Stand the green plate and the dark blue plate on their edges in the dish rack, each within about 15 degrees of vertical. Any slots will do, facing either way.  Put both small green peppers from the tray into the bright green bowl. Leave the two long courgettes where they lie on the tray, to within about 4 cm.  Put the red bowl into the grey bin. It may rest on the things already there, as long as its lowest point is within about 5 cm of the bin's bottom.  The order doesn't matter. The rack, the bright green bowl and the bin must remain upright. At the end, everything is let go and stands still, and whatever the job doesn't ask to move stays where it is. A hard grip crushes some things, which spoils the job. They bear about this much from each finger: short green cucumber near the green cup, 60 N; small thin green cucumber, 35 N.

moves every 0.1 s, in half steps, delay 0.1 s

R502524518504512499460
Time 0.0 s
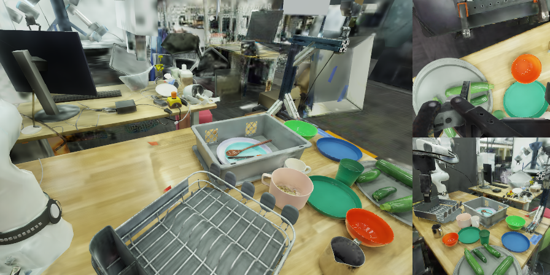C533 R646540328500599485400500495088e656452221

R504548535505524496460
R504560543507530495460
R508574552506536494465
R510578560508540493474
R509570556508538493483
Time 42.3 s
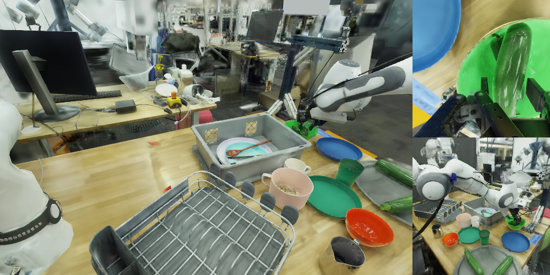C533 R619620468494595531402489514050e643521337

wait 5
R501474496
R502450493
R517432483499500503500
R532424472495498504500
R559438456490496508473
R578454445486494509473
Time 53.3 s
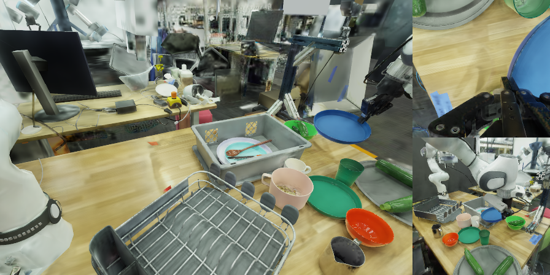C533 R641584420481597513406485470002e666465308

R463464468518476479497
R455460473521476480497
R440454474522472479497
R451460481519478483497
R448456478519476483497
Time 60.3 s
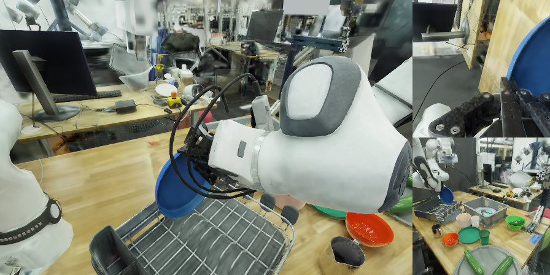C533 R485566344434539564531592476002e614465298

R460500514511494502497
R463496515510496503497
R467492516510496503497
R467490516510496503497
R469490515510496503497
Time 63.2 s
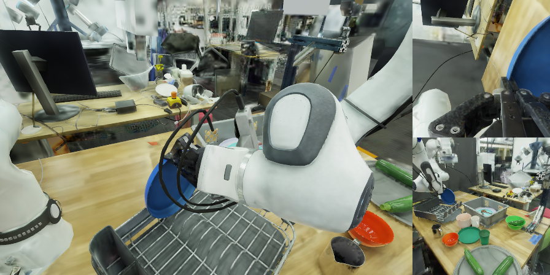C533 R477571344428531562532594490002e609472302

R499524496e485506495
R499526496
R500500500500500500497
R500500500
hold
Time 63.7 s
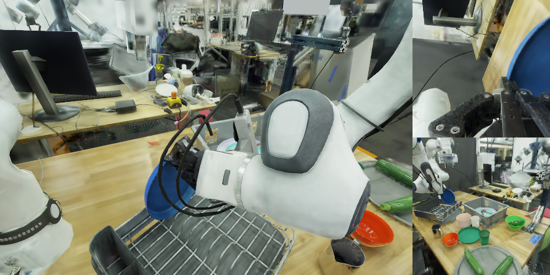C533 R476571344427530562531595492002e607472302

hold
hold
hold
R505506502492502503497
R507512502487502507497
R507512502487502507497
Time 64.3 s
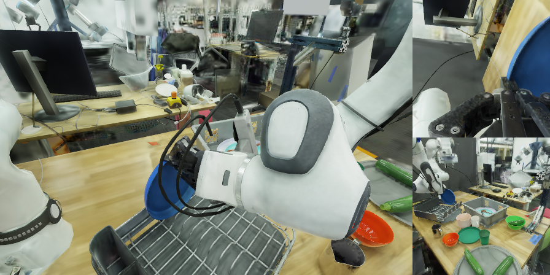C533 R476571344427529562531595491002e607472301

R506518498489502504497
R505526496492500503497
R504528494492500503497
R504534492492500501497
R500500500500500500497
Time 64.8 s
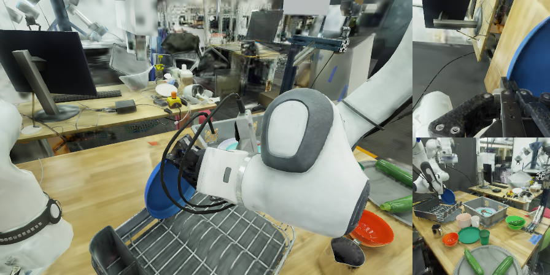C533 R477571345428529563529595489002e607472301

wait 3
R502500493
R504500488
R505500483
R505502483
R505504485
R507508489
R509510490
R509516490
R509520490
R509526490e489504493
R507532491e485506495
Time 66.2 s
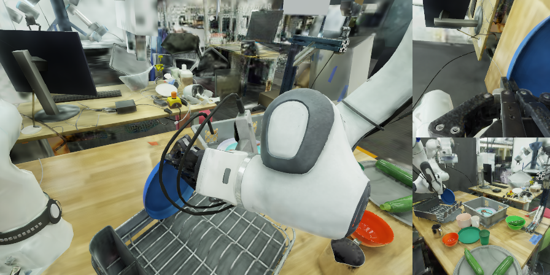C533 R476571344427529562529595490002e607472301

R509534490
R511540494
R511546494
R511548496
R513554495
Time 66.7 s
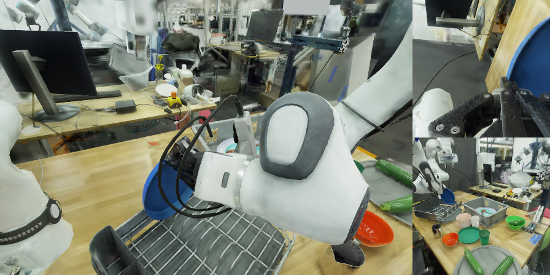C533 R476571344427528563529595492002e606472299

R500500500500500500497
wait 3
R504502499497500499497
R508504497495500498497
R511504496493500498497
R517504494490500497497
R515504495490500497497
R515504495490502497497
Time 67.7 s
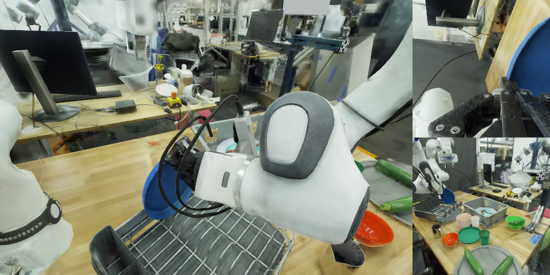C533 R476571344427528562530595492003e606472299

R513504495493502498497
R513504495493502498497
R513504493493502498497
R513504493493502498497
R513504495494502500497
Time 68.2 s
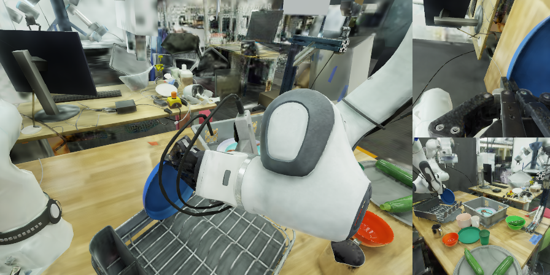C533 R476571344427530562530595490002e606471299

R509502497
R508500497
R503498497
R501496496
R499496496
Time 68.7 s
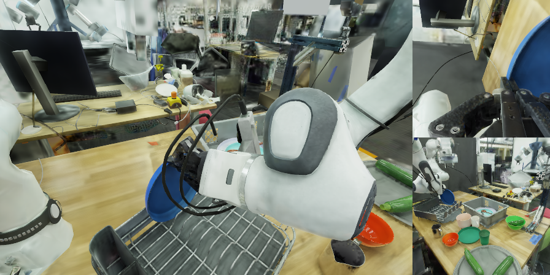C533 R478572343428531562530595488002e607471299

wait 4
R501508502
R501514502
R499516503
R499522503
R498528501
R498530501
R496534501
R497538503
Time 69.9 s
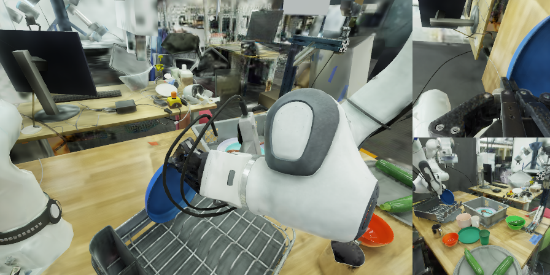C533 R478572343428531562530595487002e607471299

R497536503
R494538502e478520504
R494538502e477520502
R491536499
R489534498
